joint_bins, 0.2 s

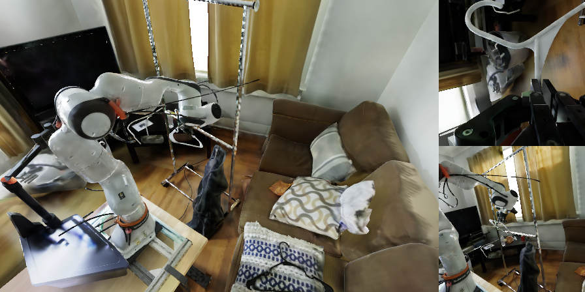R joints -24 -14 11 -139 57 106 145, 451 98 610, 8 78 -62, -7 -61 -79, 6. Camera -196 -585 1303, 62 40 -68, 54 -84 0

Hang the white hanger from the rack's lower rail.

134 134 133 123 149 140 122 1
